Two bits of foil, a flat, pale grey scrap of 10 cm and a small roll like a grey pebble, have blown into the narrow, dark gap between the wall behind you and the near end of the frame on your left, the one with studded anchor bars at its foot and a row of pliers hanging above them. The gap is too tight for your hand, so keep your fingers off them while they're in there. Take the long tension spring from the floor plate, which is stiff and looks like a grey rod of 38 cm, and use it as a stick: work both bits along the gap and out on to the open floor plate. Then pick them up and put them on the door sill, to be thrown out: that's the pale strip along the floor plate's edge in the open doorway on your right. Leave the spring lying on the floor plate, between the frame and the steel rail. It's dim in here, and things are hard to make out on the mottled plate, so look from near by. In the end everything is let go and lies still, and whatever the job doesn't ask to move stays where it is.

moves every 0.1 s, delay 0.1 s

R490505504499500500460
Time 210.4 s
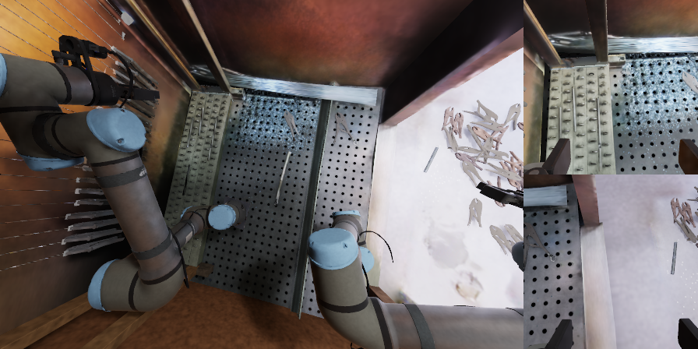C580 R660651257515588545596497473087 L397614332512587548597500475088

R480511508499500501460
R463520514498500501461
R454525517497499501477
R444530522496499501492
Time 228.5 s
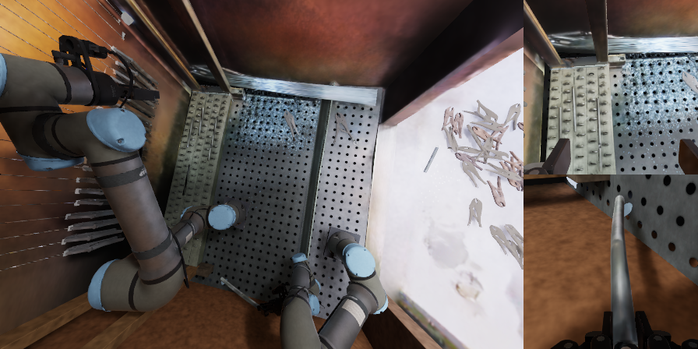C580 R469744101419547466551586497022 L397614332512587548597500475088

R539500500500507499490
R537501499500508499490
R535501500500508499490
R519487500500506500490
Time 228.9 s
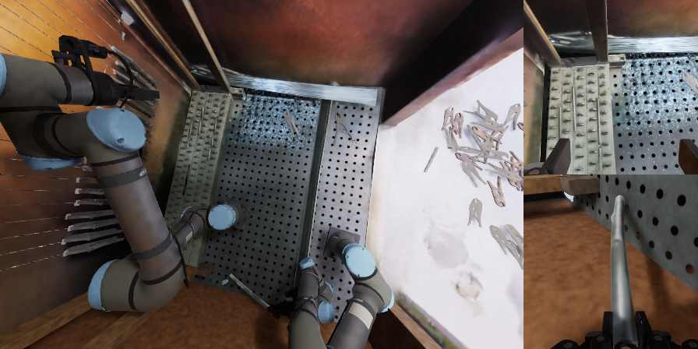C580 R481744101416547472551586493022 L397614332512587548597500475088

R505475501
R471476501500498501490
R451490500500495501490
R431503499501493502490
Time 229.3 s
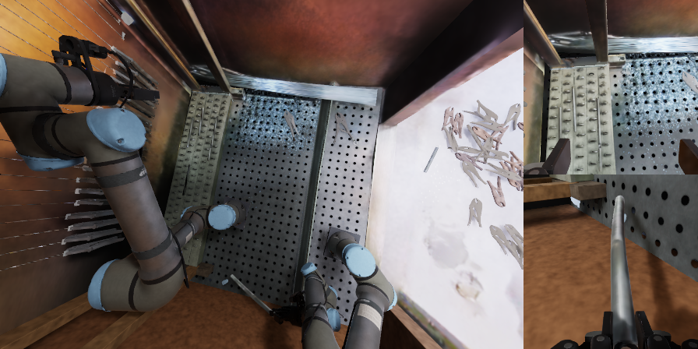C580 R481737101415547475550586491022 L397614332512587548597500475088

R430506498501493502490
R433508499501493502490
R438507499501494502490
R453506499501495501490
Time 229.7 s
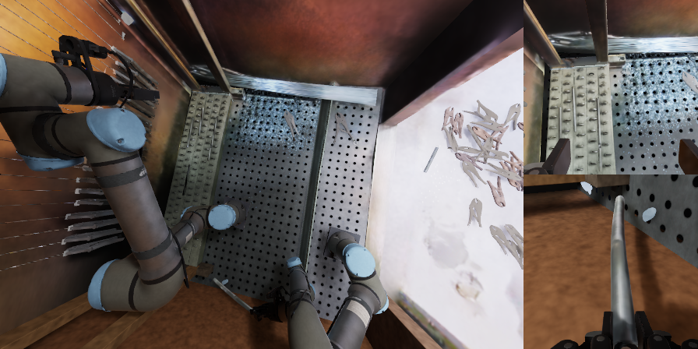C580 R459738100416544469548588496022 L397614332512587548597500475088

R463505500501496501490
R482505501
R492503501
R501503500
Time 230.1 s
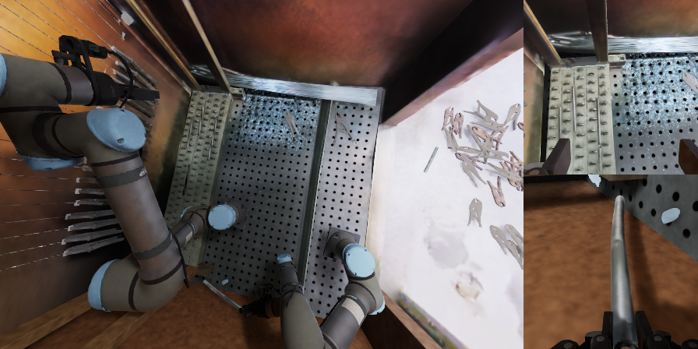C580 R444739100417543464546589499022 L397614332512587548597500475088

R501502500
R501502500
R500502500
R500502500
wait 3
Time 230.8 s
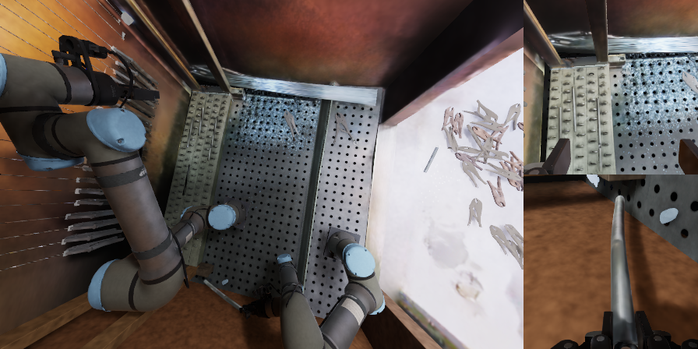C580 R444739099417543464547588499022 L397614332512587548597500475088

hold
R490499502499500499490
R479497505
R459494509499500497490
R448491511500500497490
R435488514500500496490
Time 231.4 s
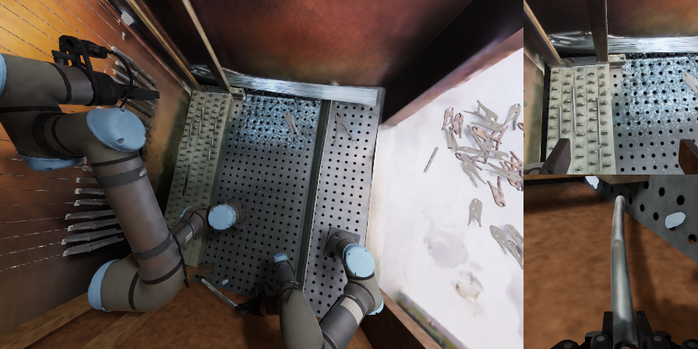C580 R435739101418545464549587499022 L397614332512587548597500475088

R432488515499500496490
R428488515499500496490
R428489515499500497490
R427493514
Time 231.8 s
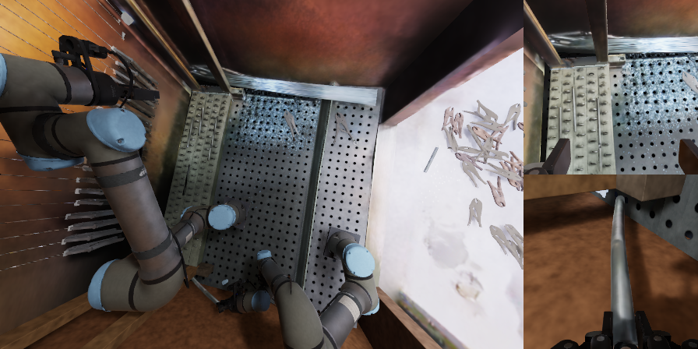C580 R411735106421549464554584498022 L397614332512587548597500475088

R428496515500500498490
R428500513
R428502513500500500490
R436515511501500506490
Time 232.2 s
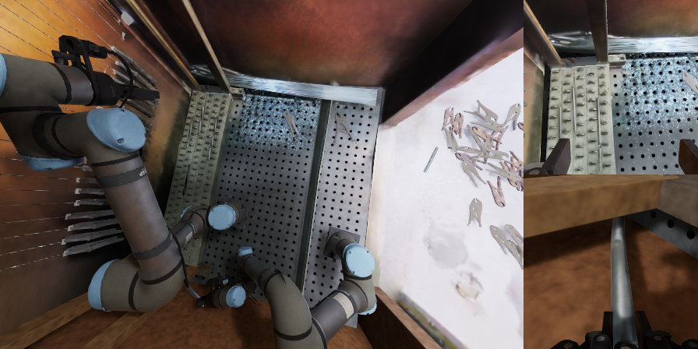C580 R385734111422551464556583498022 L397614332512587548597500475088

R445526511502500510490
R458538509503500514490
R464541508502500515490
R476539505502500512490
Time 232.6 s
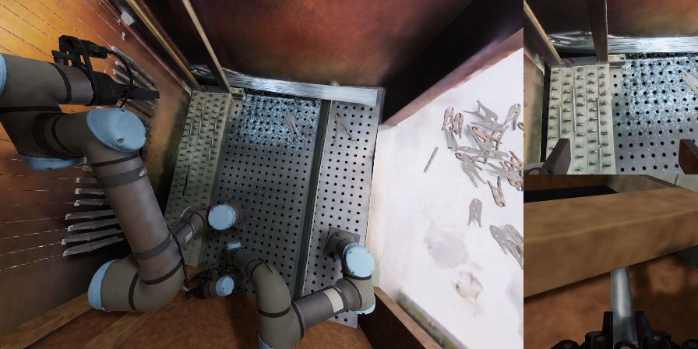C580 R366743114416542464545589499022 L397614332512587548597500475088

R484534504501500508490
R495515501500500499490
R501500500499500494490
R511475499498500486490
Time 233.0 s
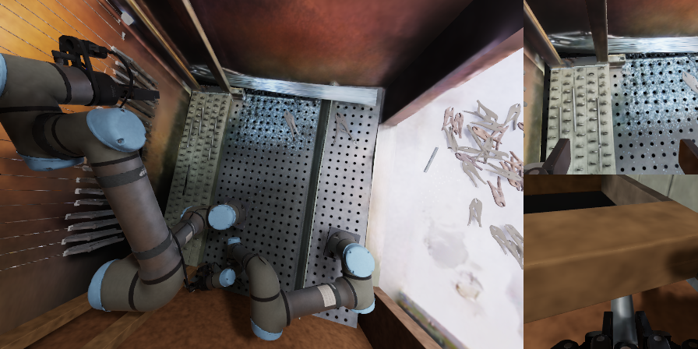C580 R360754115413535465537593500022 L397614332512587548597500475088

R516459498497500484490
R532463495497500486490
R543476493498500492490
R553491491
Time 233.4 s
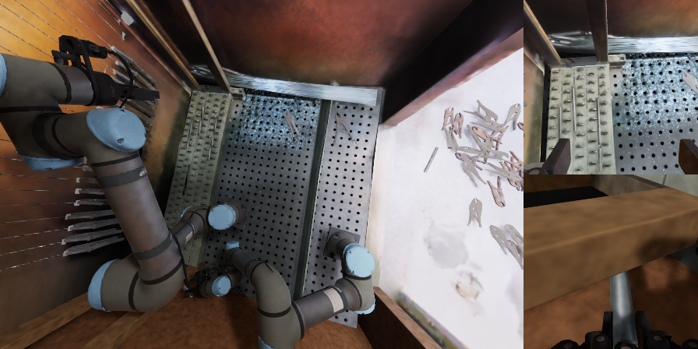C580 R368743114421550464554584498022 L397614332512587548597500475088

R554494491
R554497491
R554497491
R553497490
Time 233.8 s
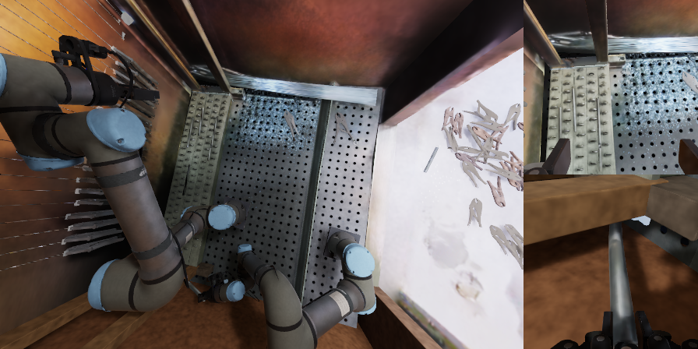C580 R388742111422551463556583497022 L397614332512587548597500475088

R553497490
R554495490500500499490
R554492491500500498490
R554489491500500496490
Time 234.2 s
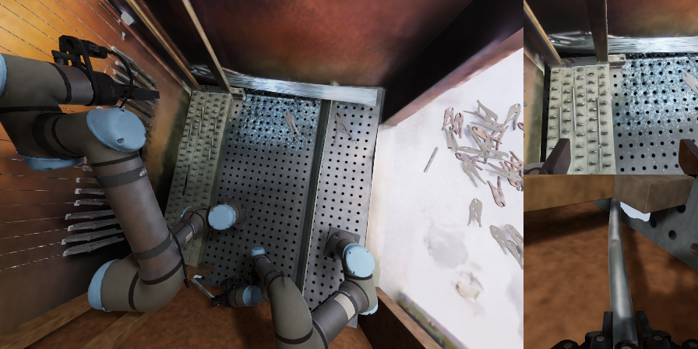C580 R407741107422551463556583497022 L397614332512587548597500475088

R553489491499500496490
R550489491499500496490
R548490491499500496490
R542490492500500496490
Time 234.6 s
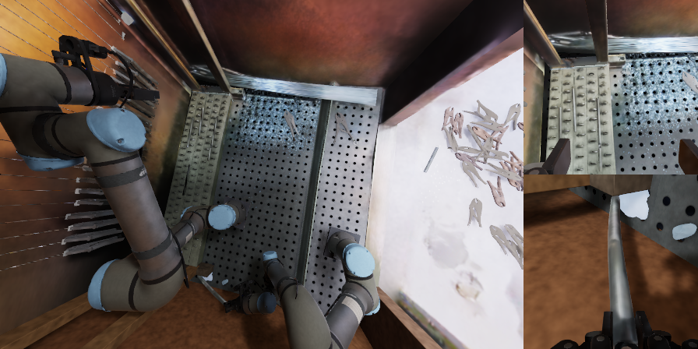C580 R426738104425555463560580497022 L397614332512587548597500475088

R538491493499500497490
R522483498500498498490
R510474502500496499490
R496477519500486500490
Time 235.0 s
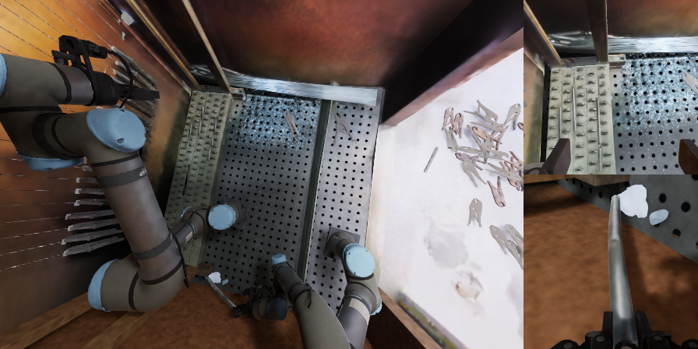C580 R437734102428558462563577497022 L397614332512587548597500475088

R492489534500478501490
R488498547500472501490
R489498547500471501490
R489498546499472500490
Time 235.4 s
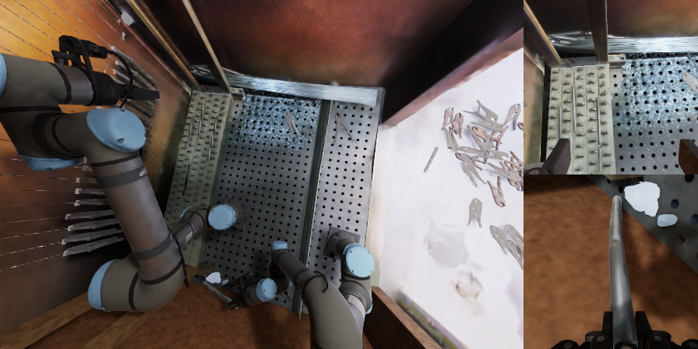C580 R434730114441558444562577514022 L397614332512587548597500475088

R489498543500473501490
R491497533500480501490
R493497526500484501490
R497498514500492501490
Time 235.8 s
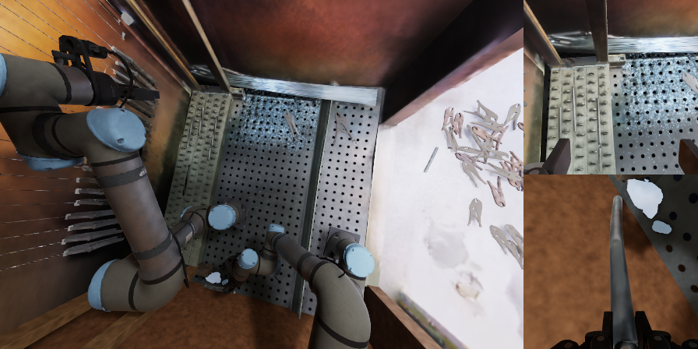C580 R431730128460558429555577532022 L397614332512587548597500475088

R498497507500496501490
hold
hold
hold
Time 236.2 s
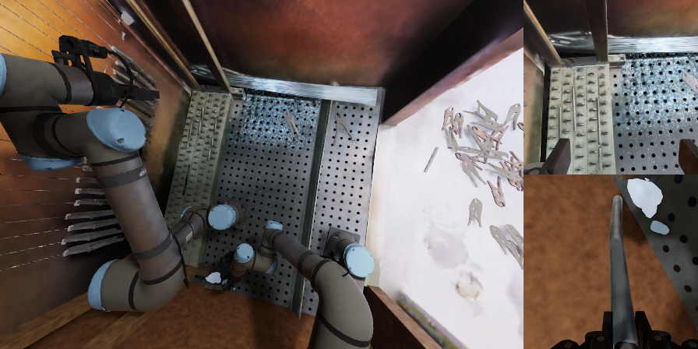C580 R431730131464558427553577535022 L397614332512587548597500475088

hold
hold
hold
hold
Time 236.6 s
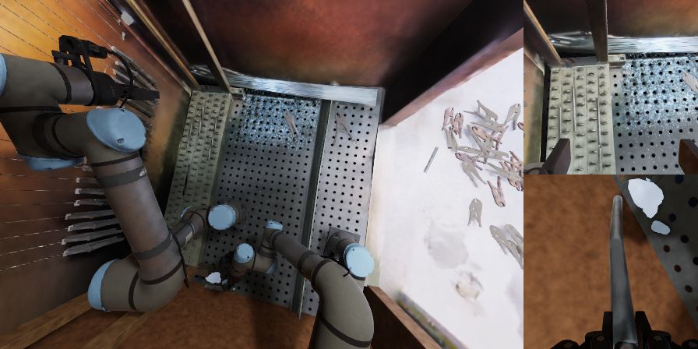C580 R430730131464557427553578535022 L397614332512587548597500475088

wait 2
R492503501
R484506502
R482514502
R486520501500501500490
R501519501
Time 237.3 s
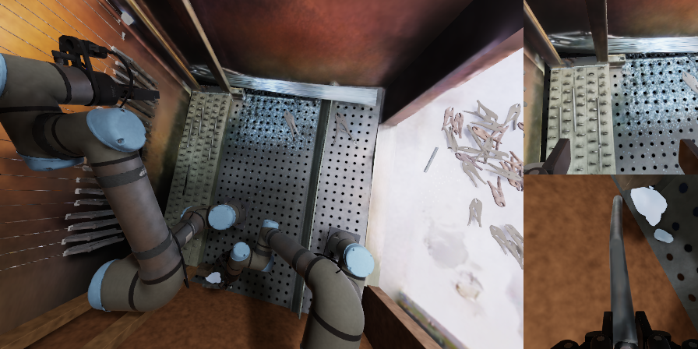C580 R425732132463557427553578534022 L397614332512587548597500475088

R511514502500501499490
R524505507501500498490
R526499512501500498490
R530496516501500498490
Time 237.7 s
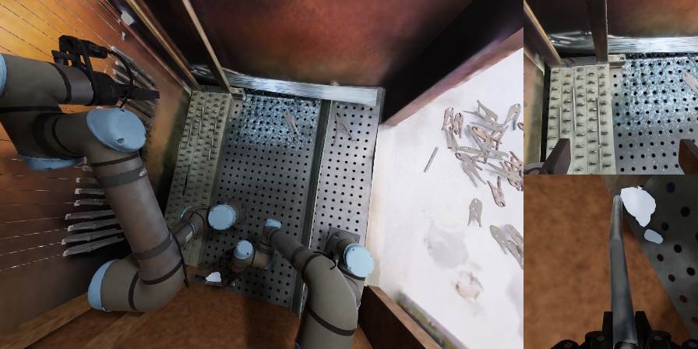C580 R429736133463558427554577534022 L397614332512587548597500475088

R530497516501500498490
R530497515501501498490
R530497515501502498490
R531497515501503498490
